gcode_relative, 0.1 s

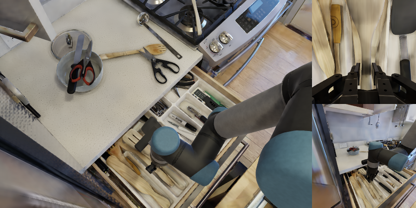R 399 195 -50, 5 0 -100, 1 -100 0, 19. Camera 260 363 865, 31 -33 -89, -73 -68 0

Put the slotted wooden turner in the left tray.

G91 G1 X0.3 Y0.0 Z-9.5 A0.2 B-1.5 C0.0 S0.2
